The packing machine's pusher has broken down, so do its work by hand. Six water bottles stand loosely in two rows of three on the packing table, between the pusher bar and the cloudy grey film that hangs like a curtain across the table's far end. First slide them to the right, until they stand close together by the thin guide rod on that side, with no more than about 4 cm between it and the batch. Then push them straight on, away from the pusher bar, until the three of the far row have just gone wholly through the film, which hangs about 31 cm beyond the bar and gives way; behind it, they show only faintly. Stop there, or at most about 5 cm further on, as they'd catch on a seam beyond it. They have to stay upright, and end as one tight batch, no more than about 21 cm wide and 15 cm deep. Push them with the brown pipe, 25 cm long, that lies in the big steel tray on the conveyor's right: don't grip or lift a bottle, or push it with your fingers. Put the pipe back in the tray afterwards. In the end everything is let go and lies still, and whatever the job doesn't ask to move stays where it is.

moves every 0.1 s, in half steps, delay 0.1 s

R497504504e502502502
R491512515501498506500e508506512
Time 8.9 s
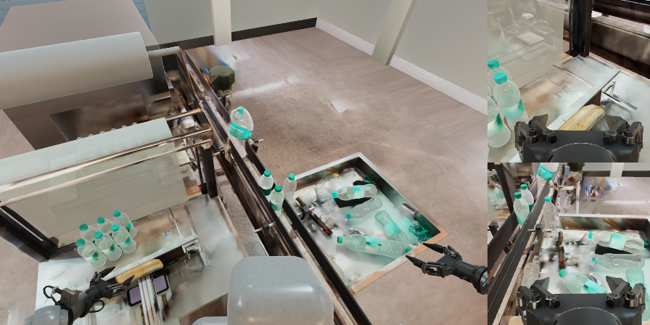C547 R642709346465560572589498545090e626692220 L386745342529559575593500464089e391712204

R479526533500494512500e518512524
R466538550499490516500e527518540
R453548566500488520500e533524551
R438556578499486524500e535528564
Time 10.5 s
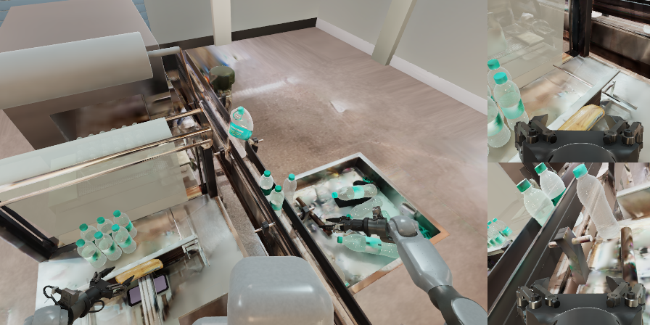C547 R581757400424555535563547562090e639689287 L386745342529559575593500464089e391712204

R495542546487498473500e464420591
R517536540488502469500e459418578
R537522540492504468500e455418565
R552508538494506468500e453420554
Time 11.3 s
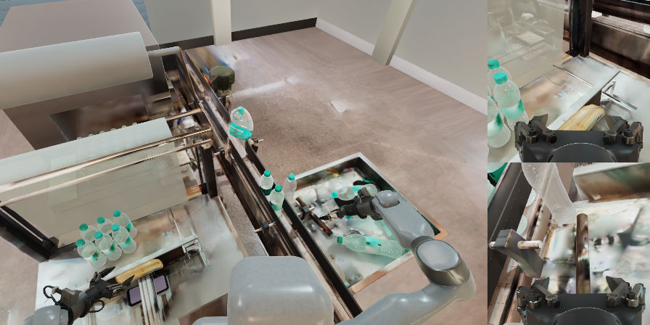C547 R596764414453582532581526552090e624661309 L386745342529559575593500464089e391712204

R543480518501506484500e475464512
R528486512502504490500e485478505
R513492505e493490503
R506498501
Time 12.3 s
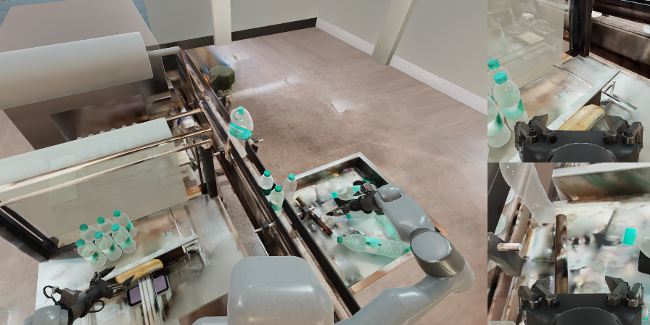C547 R601763418462585535585517550081e620655312 L386745342529559575593500464089e391712204

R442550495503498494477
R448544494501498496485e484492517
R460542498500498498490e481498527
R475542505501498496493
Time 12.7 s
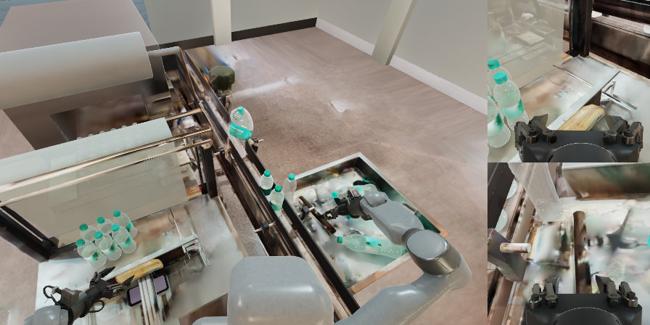C547 R592771419464586538585513551057e619656314 L386745342529559575593500464089e391712204

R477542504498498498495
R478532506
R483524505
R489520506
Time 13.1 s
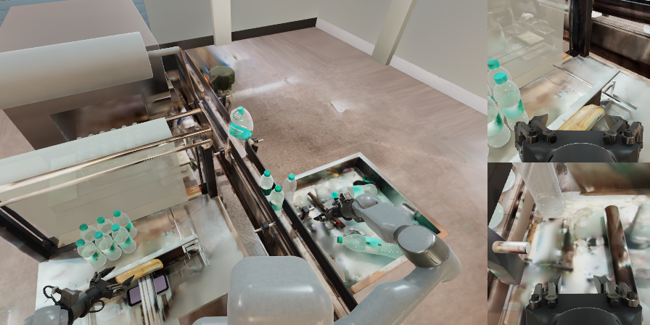C547 R588778419465586537585513551052e616657318 L386745342529559575593500464089e391712204

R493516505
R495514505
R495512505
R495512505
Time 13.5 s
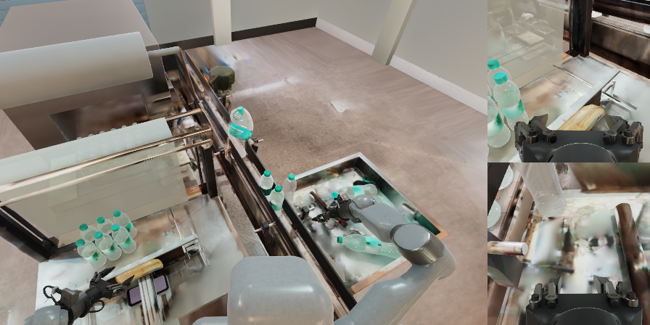C547 R586780420465586537585513551052e616659320 L386745342529559575593500464089e391712204

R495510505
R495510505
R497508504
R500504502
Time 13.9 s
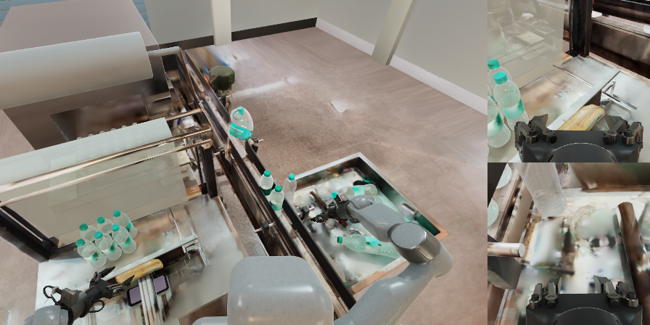C547 R586782421465586536585513551052e615659321 L386745342529559575593500464089e391712204

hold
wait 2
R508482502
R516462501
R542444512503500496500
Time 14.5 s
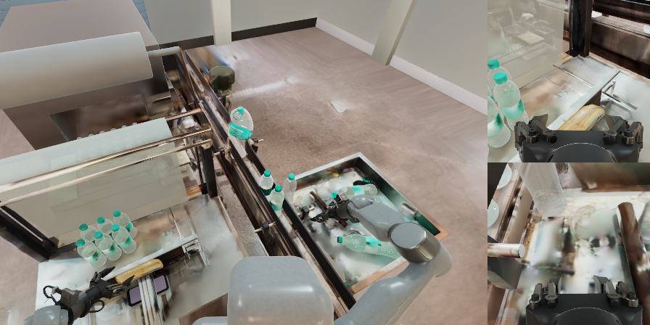C547 R587779421465586536585513551052e615658321 L386745342529559575593500464089e391712204

R563438520505500493500
R574460530508500489500
R573484534509498487500
R562500528506498489500
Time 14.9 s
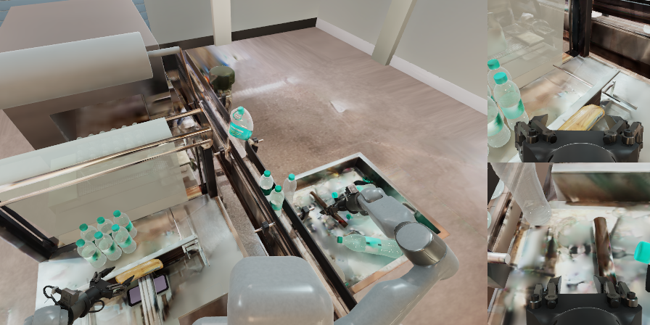C547 R599771427470586540585505553052e615657319 L386745342529559575593500464089e391712204

R547520521504500491500
R532532516503500494500
R522538510501498496500
R519530510501498496500
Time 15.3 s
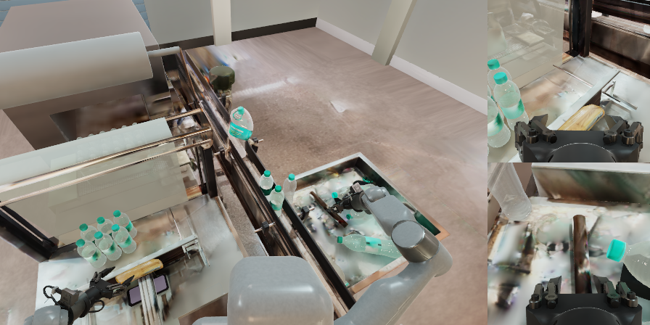C547 R607775431473586543585500553052e615660322 L386745342529559575593500464089e391712204

R509518504
R502516500
R500518502
R500518502
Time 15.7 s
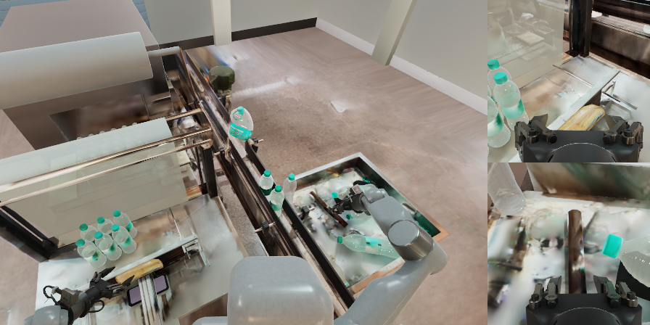C547 R608779431474587543584499554052e614662324 L386745342529559575593500464089e391712204

R500514500
R500512502
R500512502
R500512502
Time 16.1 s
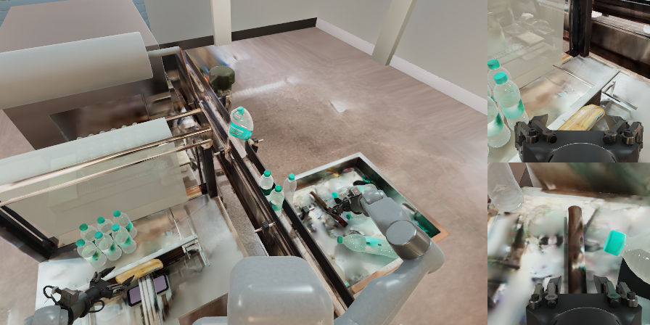C547 R607781432474587542584499554052e614664325 L386745342529559575593500464089e391712204

R500512500
R500506500
hold
hold
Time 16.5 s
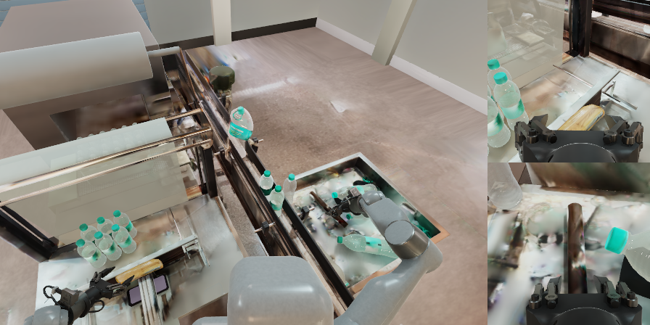C547 R607783432474587542584499554052e614665326 L386745342529559575593500464089e391712204

hold
R500500500500500500460
R500500500500500500460
R500500500500500500460
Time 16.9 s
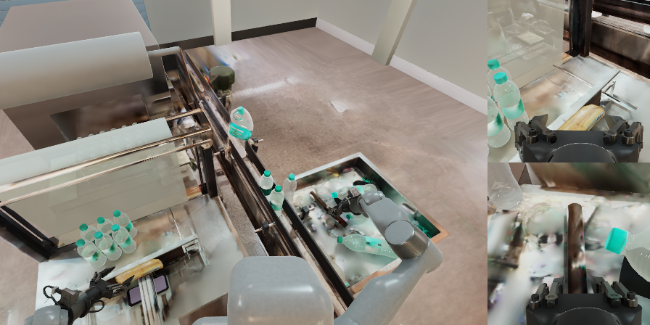C547 R607783432474587542584499554029e614665326 L386745342529559575593500464089e391712204

R500500500500500500472
R500500500500500500472
R500500500500500500472
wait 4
R494480497
R489458492
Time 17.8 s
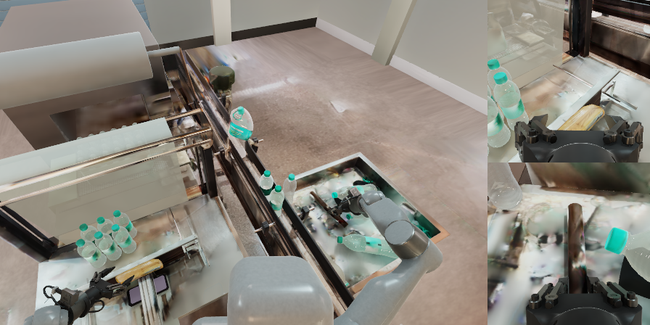C547 R607782431474587542584499554029e614663324 L386745342529559575593500464089e391712204

R482424488
R478404486504500501490
R481392484509500504490
R488390479513498509490
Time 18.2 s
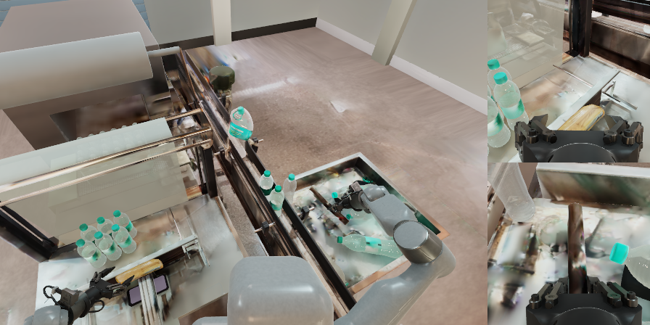C547 R603766428473586544584499554029e616655316 L386745342529559575593500464089e391712204

R497392473516498511490
R501392472520500514490
R501392472522500514490e555506394
R501392472520498514490e554522396
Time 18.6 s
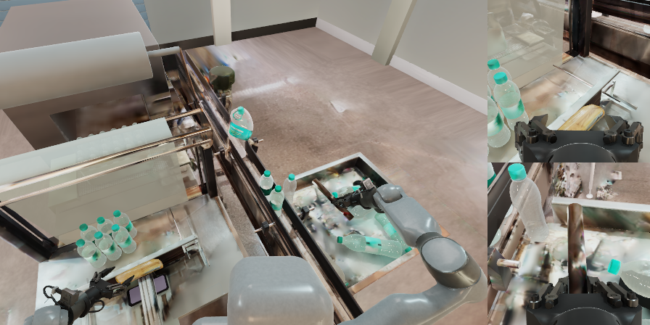C547 R603746423467578553584498554029e623651299 L386745342529559575593500464089e391712204

R499390475521498516490
R499390475521498516490
R500412478518498514490
R499430484513500509490e527538444
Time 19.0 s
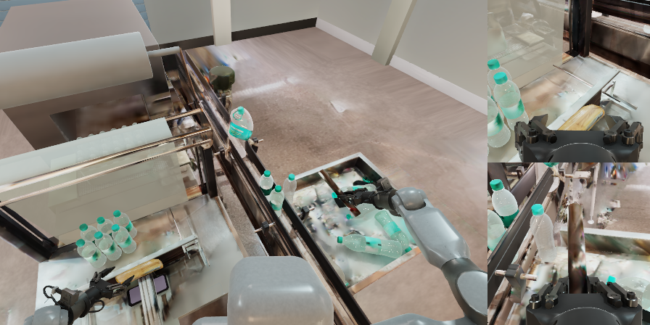C547 R603726418459567562583500555029e630654284 L386745342529559575593500464089e391712204

R498464489507500505490e520532469
R492480500505498505490
R496496499
hold
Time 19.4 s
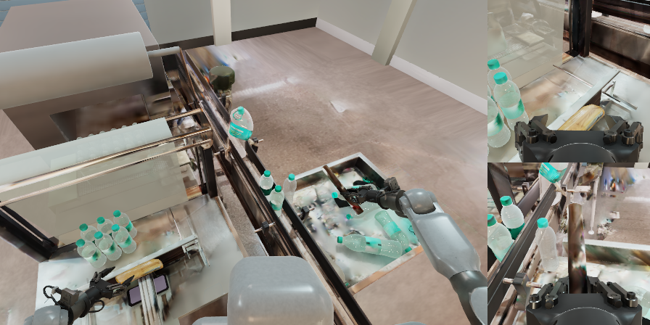C547 R603722417458565563583500555029e633658279 L386745342529559575593500464089e391712204

hold
hold
R482496501502496502490e500500502
R434492504502488509490e495496513
R367490501505476517490e490490531
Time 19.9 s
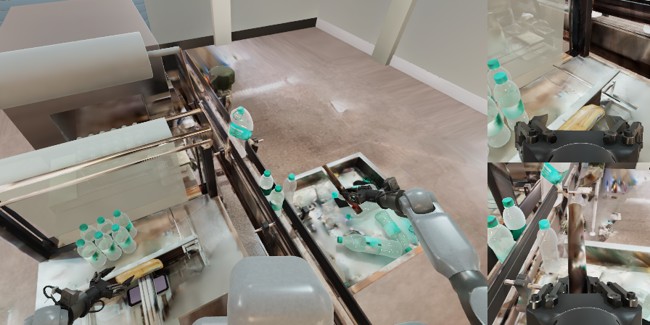C547 R598720417454562563582502558029e632657281 L386745342529559575593500464089e391712204

R304488491505464525490e485486548
R259488472501454535490e481488566
R229482450500448543490e476494581
R217478426498448551490e473502590
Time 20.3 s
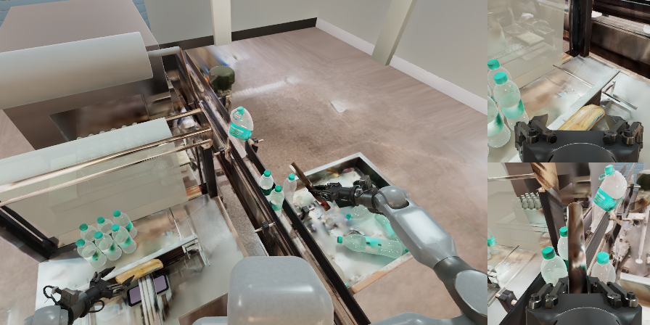C547 R553713413424544548559516579029e629656292 L386745342529559575593500464089e391712204

R222470400493450558490e469514598
R241462383488452561490e468526602
R275450378486458564490e466540601
R313444381481466566490e467552596
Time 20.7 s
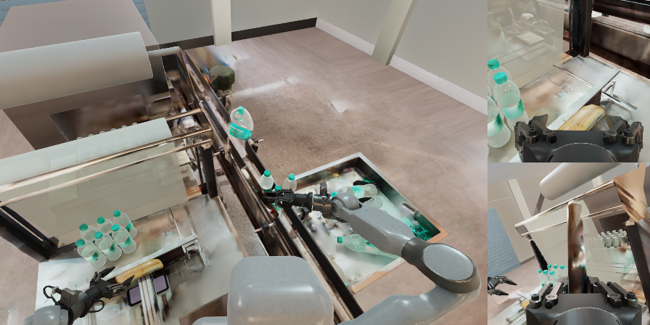C547 R502700393402504519519536591029e623660310 L386745342529559575593500464089e391712204

R356444393478474561490e470560584
R395446411477480555490e472560572
R428452431481486545490e475556556
R452466452483492533490e482546541
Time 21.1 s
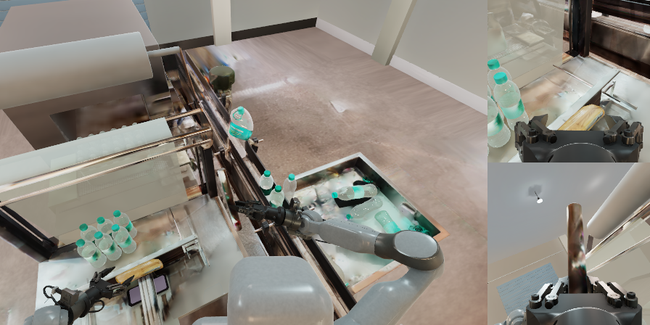C547 R481687376406466508490549586029e618670323 L386745342529559575593500464089e391712204

R473480470488494520490e489530524
R489494486494496509490e494514511
R497500495
hold
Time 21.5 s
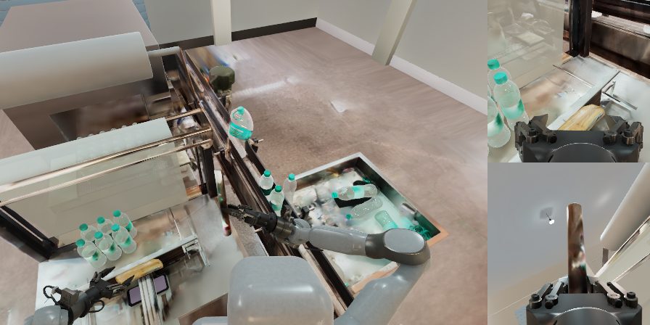C547 R478684373409458508483552583029e616675328 L386745342529559575593500464089e391712204

hold
hold
L513498507501504496500e495500505
L549492522506514489500e482502517
L598484539512528478500e465504534
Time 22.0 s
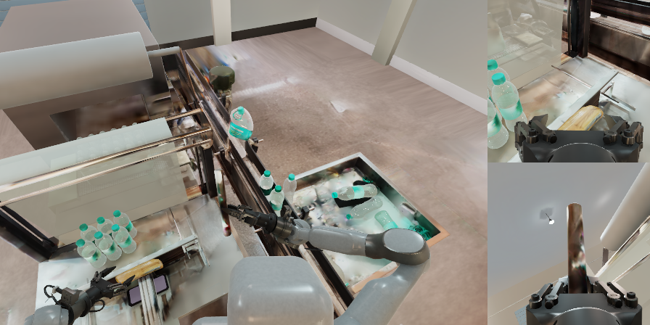C547 R478684373409458508483553583029e616675328 L390744343534557575592498460089e388712207

L644472548515542466500e449504553
L674456548516550458500e437502573
L687440536520554451500e430498588
L690426518519556445500e430490601
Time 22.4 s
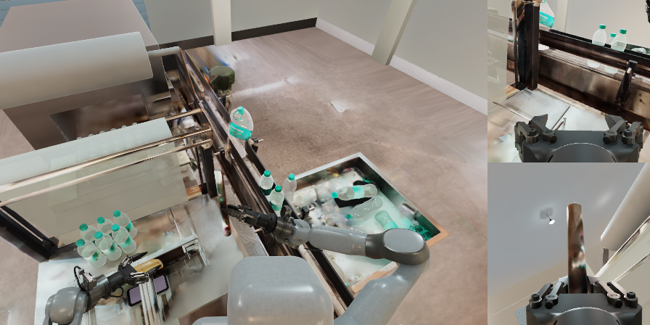C547 R478684373409458508483553583029e616675328 L424734352571531563570481431089e377711220

L677416503513556441500e431482615
L654410493509552443500e437472626
L626414490505544444500e447462628
L599426494500534447500e459452629
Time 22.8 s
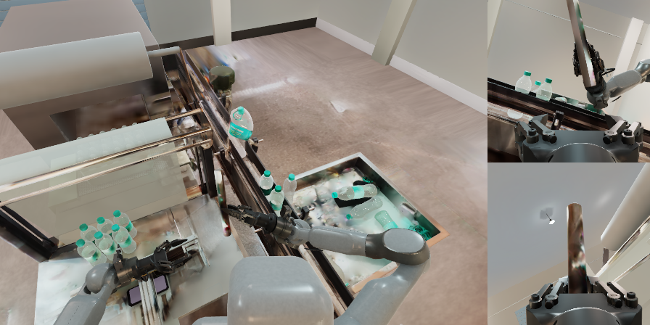C547 R478684373409458508483553583029e616675328 L456714351594490533528467410089e365706244

L575442504495526454500e470444627
L552460514491518464500e481440619
L536476525489508471500e493438609
L524492533488502477500e502440596
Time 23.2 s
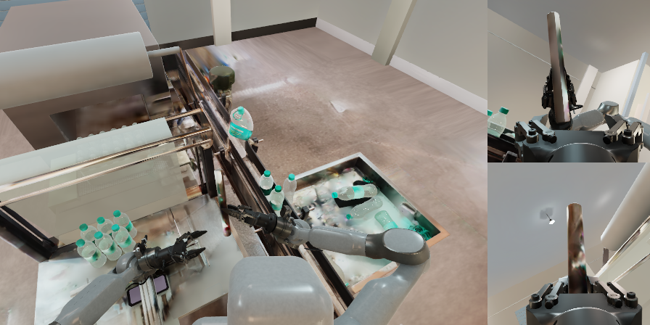C547 R478684373409458508483553583029e616675328 L467703354590463522505458410089e360695267

L514500533489498486500e507440583
L508508532491496494500e510448565
L503510525494494497500e510462545
L501508516e507478528
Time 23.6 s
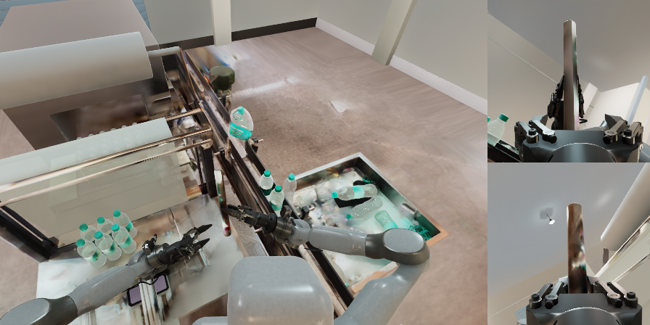C547 R478684373409458508483553583029e616675328 L469703361586457527504452412089e361685281

L501504506e502490511
L500502502
hold
hold
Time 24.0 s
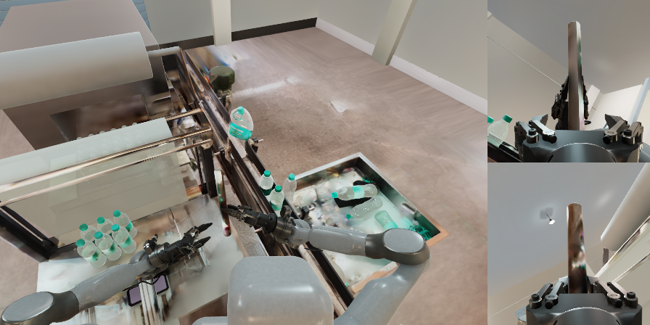C547 R478684373409458508483553583029e616675328 L469704362586458528504452413089e363682287

hold
L533482517e508486530
L604446540e528462587
L632434531e537458603
L581462501e522478557
L521494496
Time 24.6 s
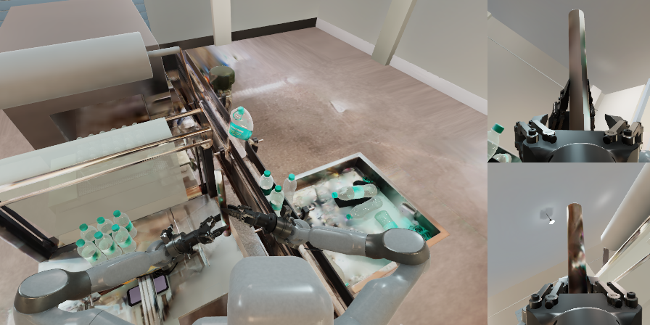C547 R478684373409458508483553583029e616675328 L488695367586458527504452412089e367677297

hold
hold
hold
L500500502498500500460
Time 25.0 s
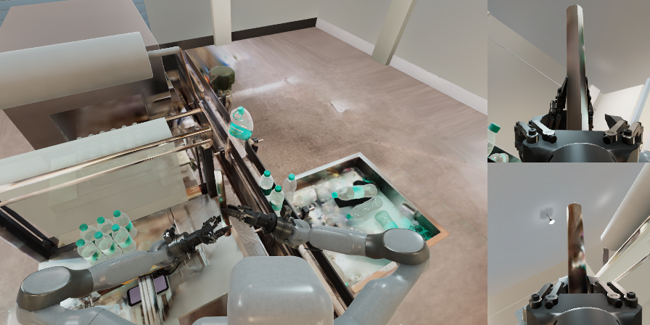C547 R478684373409458508483553583029e616675328 L488695368586458528504452413089e367677299

L500500502500500500460
L500500500500500500460
L500500500500500500460
L500500500500500500460
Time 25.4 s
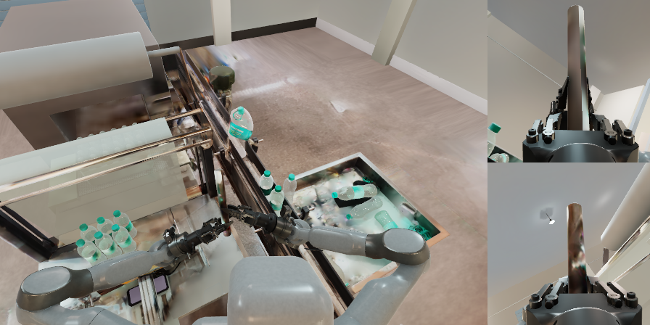C547 R478684373409458508483553583029e616675328 L488695368586458528504451413036e367677299

L500500500500500500464
L500500502500500500472
L500500502500500500472
L500500500500500500472
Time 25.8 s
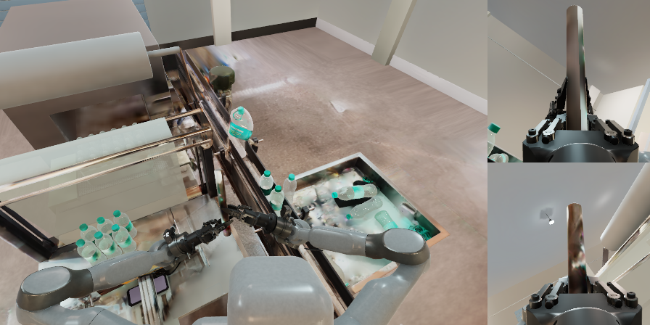C547 R478684373409458508483553583029e616675328 L488695368586457528504451413029e367677299

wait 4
R500500500500500500530
R500500500500500500530
R500500500500500500526
R501502504500502498509
R501502504
